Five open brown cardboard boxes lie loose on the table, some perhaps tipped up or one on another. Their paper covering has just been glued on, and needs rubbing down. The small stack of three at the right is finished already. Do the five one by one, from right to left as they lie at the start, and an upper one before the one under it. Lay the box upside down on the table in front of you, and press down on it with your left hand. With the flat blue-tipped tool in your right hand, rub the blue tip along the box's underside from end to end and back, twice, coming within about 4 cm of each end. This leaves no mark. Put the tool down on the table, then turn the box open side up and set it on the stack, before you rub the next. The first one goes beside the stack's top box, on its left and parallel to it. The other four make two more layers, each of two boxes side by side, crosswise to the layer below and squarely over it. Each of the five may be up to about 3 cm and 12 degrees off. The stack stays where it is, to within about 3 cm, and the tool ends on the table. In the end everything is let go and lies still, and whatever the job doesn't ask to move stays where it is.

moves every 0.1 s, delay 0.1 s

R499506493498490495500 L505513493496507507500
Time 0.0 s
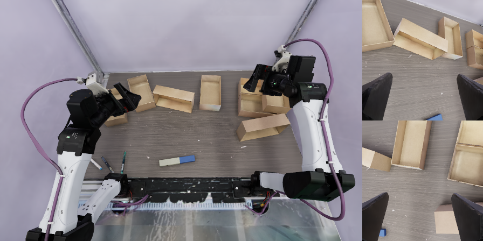C560 R574641374479557579595529505089 L448633358530532590586451489090

R498512486496479490500 L511527486493514513500
R503520479493465482500 L520545475488524524500
R508524475493455477500 L527558468485532532500
R513523474493448473500 L531565464483537537500
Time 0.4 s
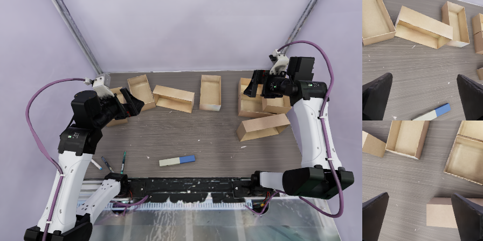C560 R575646370472565571596521518089 L452639354536541584590461481090

R514523472494444472500 L528566463484538540500
R517523472492443470500 L528566464485538541492
R522525472490443468500 L528564465486539541492
R523525473489443468500 L529562466486540540490
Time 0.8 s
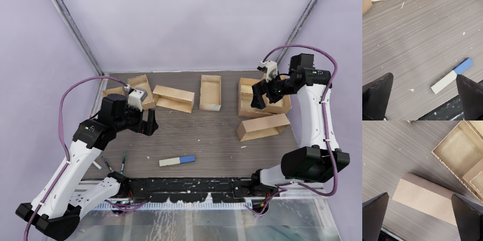C560 R582655365464580548580501560089 L465658342547568557584486447085

R525526474489443467500 L528559467487540539495
R524525476490445469500 L530557467487539536492
R522524480491446470500 L534554467486539534495
R520526482491449472500 L536551470487538531493
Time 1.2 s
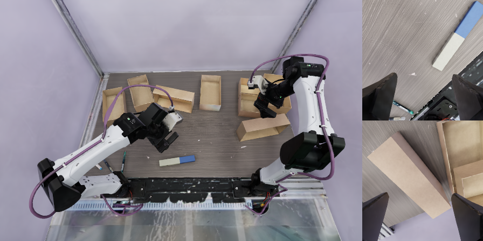C560 R589663359473594522540490591089 L477680330533591524555502417075

R519531481489452473500 L537548473488537529495
R514532482489461478500 L530543479491530524492
R511528486492469483500 L523538483493524519495
R505518490496480489500 L512524491496515512492
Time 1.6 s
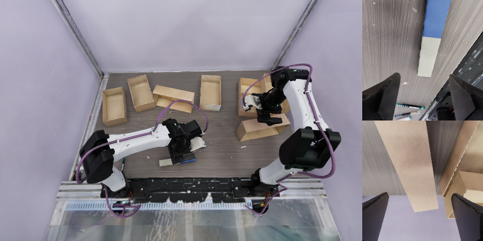C560 R594674354490599502498498600089 L489699319507600502521501402066

R502510493499488494500 L505513498498508507495
R499501495501493497500 L502502503500504502500
R499497497502496499500 L503496504
R498495496501497499500 L503495504
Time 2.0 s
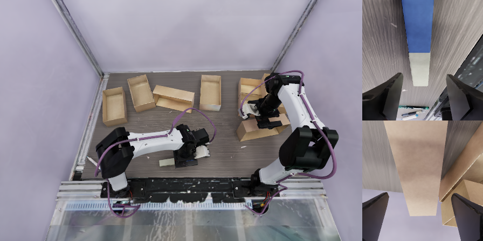C560 R595679353496600498487501599089 L491705316499600498512499401060

R498495496 L502495503
R498496495 L501495503
R497496495 L501495503
R497496495 L501495503
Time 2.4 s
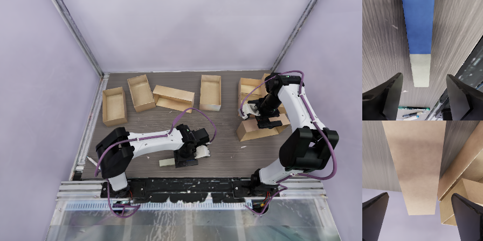C560 R595679353496600499486500599089 L491705317500600499512499401060

R498497495 L500496502
R499499495 L499498501
R500501495 L497500499
R500501496 L497500499
